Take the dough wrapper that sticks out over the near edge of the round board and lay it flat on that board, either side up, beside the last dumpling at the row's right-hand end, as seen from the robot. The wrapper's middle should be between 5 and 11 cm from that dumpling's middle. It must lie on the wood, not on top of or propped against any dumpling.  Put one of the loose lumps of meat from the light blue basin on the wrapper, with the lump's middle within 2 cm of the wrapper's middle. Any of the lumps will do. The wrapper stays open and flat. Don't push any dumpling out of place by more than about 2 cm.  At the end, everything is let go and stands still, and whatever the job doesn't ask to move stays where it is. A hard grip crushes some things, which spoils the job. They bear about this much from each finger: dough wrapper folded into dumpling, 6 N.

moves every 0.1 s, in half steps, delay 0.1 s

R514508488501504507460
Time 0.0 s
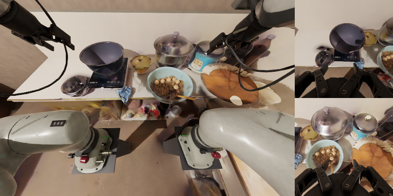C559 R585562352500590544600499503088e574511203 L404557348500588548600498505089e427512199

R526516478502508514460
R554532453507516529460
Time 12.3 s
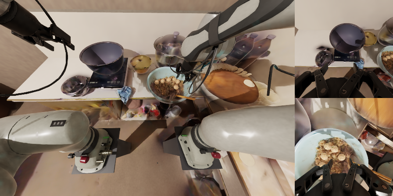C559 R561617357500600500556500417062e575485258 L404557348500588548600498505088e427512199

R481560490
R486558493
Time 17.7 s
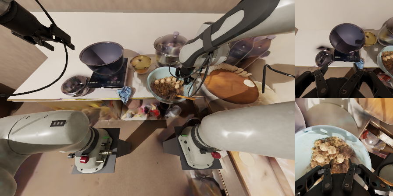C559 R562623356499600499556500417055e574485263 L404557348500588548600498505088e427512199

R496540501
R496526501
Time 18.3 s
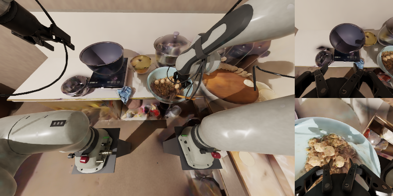C559 R560632355499600500555501417062e573485271 L404557348500588548600498505088e427512199

hold
R497506503500500500491
R494512502500500500491
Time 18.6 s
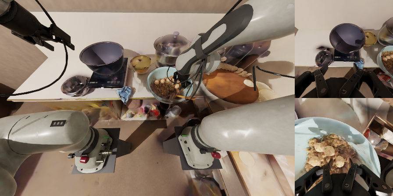C559 R560632355499600500555501417061e573485272 L404557348500588548600498505088e427512199

R491512502500500500484
R493508504500500500492
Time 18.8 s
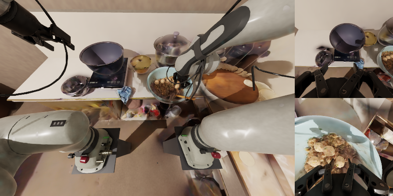C559 R560634355499600500555501417052e572485273 L404557348500588548600498505088e427512199

R497502503500500500460
R498502501498500501460
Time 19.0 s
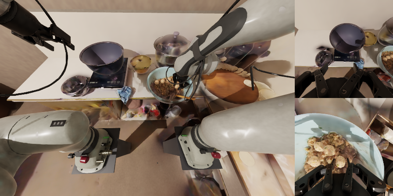C559 R559634355499600500555501417043e572485273 L404557348500588548600498505088e427512199

R500502500498500501460
R500502500500500500468
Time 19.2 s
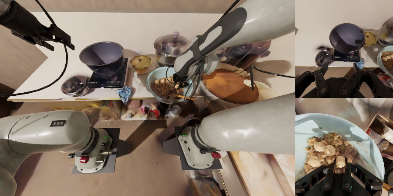C559 R559634355499600500555501417029e572485274 L404557348500588548600498505088e427512199

R500502500499500498476
R500502500500500500478
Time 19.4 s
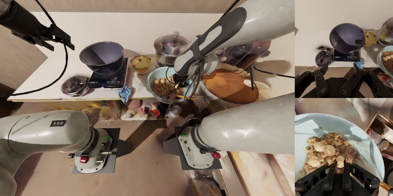C559 R559634355499600500555501417022e572485274 L404557348500588548600498505088e427512199

R500500500500500500478
R500500500500500500478
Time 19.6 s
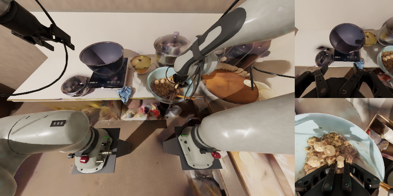C559 R559634355499600500555501417022e572485274 L404557348500588548600498505088e427512199

hold
hold
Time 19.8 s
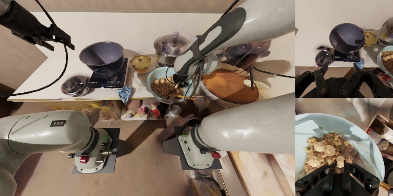C559 R559634355499600500555501417023e572485274 L404557348500588548600498505088e427512199

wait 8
R501486502
R503474500
R507440499
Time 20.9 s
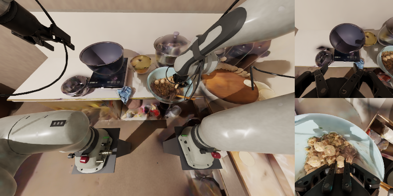C559 R559633356499600500555501417023e572485272 L404557348500588548600498505088e427512199

R511418498
R521392497
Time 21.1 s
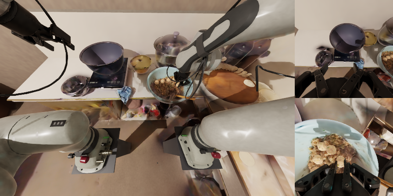C559 R560627356499600500555501417023e573485266 L404557348500588548600498505088e427512199

R529382496
R565402496
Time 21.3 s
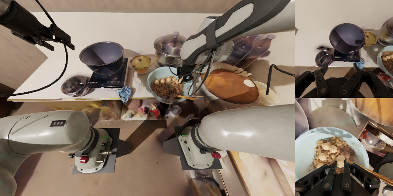C559 R561619356499600501555501416023e575485258 L404557348500588548600498505088e427512199

R597428498
R623474498
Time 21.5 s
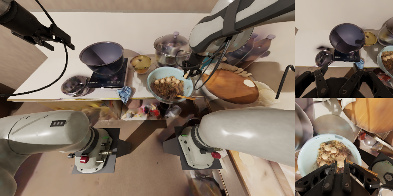C559 R566606356499600501555501416023e576486248 L404557348500588548600498505088e427512199

R623494498
R625506497
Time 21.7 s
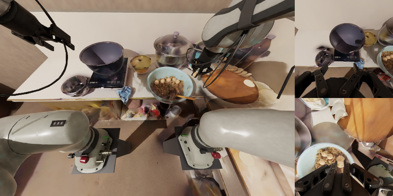C559 R583603355499600500555501416022e577486246 L404557348500588548600498505088e427512199

R626504501
R625502503
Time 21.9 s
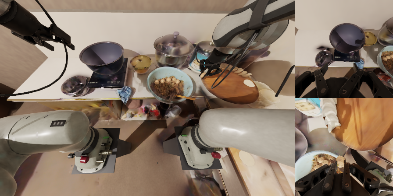C559 R597604355499600500555501416022e577486248 L404557348500588548600498505088e427512199

R623502501
R626504501
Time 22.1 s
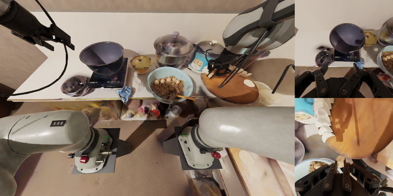C559 R610604355499600500555500416022e579486252 L404557348500588548600498505088e427512199

R626504501
R626504501
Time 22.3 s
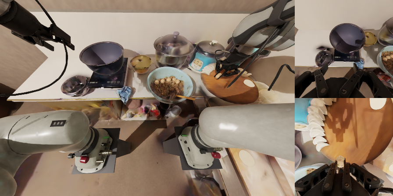C559 R624605355499600500555500416022e580485257 L404557348500588548600498505088e427512199

R625504503
R625504503
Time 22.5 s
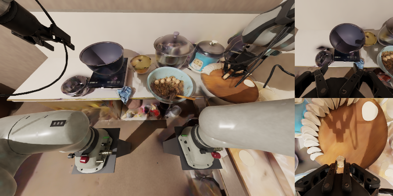C559 R637605354500600500555500416022e583485263 L404557348500588548600498505088e427512199

R626504504
R625502503
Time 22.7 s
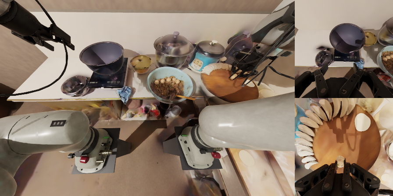C559 R651606354500600500555500416022e585486270 L404557348500588548600498505088e427512199

R625502503
R617506504
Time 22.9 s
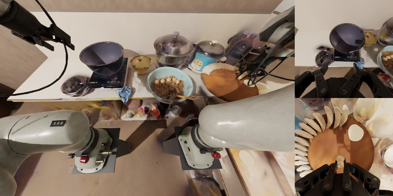C559 R664607354500600500555500416022e588487279 L404557348500588548600498505088e427512199

R610510505
R590520503
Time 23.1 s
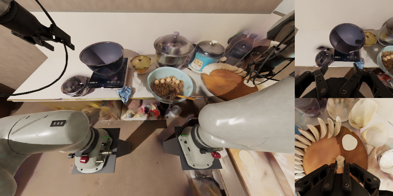C559 R677608354500600500555500416022e592490287 L404557348500588548600498505088e427512199

R576528502
R551534503
